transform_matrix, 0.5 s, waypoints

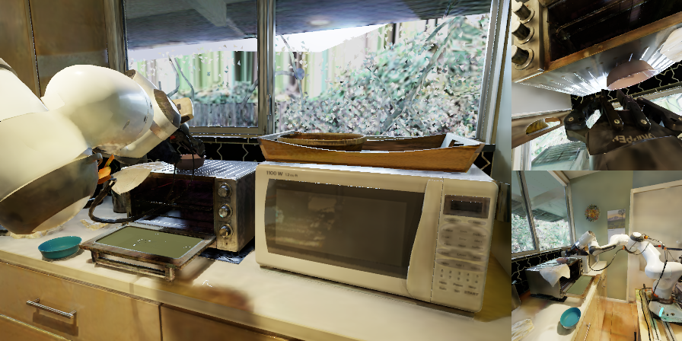R 808 35 313, 80 6 -60, 11 96 24, 33. Camera 27 -604 434, 86 47 -18, 48 -88 -1
matrix: -0.589 0.109 0.801 0.808 0.260 0.964 0.060 0.035 -0.766 0.243 -0.596 0.313; gripper: 0.033

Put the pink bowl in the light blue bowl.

matrix: -0.593 0.091 0.800 0.827 0.249 0.966 0.075 0.036 -0.766 0.244 -0.595 0.285
